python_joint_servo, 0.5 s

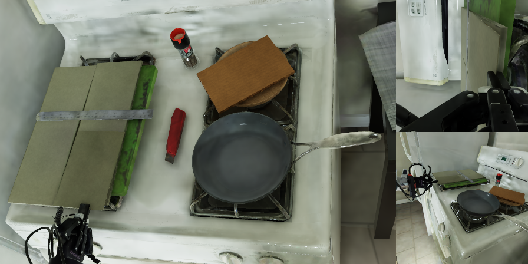R joints 20 14 34 -150 -116 95 69, 469 257 62, 98 -20 -7, -7 1 -100, 2. Camera 109 -230 901, 50 22 -84, -5 -96 -28
arm.servo_j([0.340, 0.241, 0.590, -2.611, -2.023, 1.654, 1.208])
arm.gripper.move(0.002)

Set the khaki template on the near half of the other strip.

arm.servo_j([0.347, 0.203, 0.596, -2.621, -2.012, 1.646, 1.190])
arm.gripper.move(0.000)
